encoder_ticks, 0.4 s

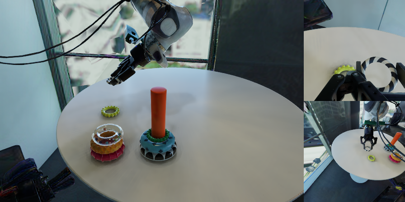R joints 4 49 5 -73 28 81 36, 547 224 113, -65 43 -63, 53 85 3, 59. Camera 205 -433 414, 55 68 -48, 78 -63 0
2099,2601,2107,1216,2369,2970,2454,59

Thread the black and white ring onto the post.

2101,2623,2104,1440,2127,2673,2219,49
